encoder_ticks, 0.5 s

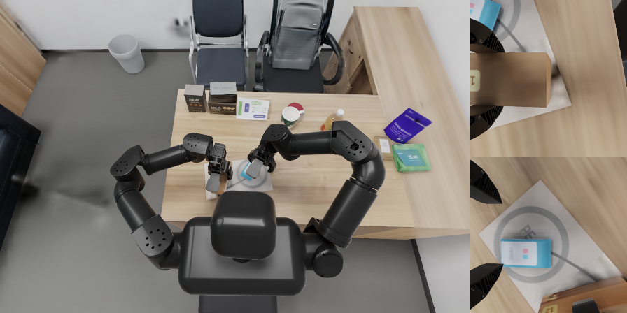R joints 53 -153 -41 -116 -23 9 50, 387 -97 74, 1 0 -100, 51 86 0, 83. L joints -76 42 -85 -112 -17 -32 -88, 336 91 61, 0 0 -100, 20 98 0, 62. Camera -13 19 1112, 39 1 -92, 2 -100 0
2656,303,1578,725,1790,2152,2616,83,1180,2530,1078,769,1860,1683,1044,62

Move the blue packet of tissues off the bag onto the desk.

2763,207,1541,796,1783,2210,2585,82,1142,2755,1087,705,1904,1648,1073,48
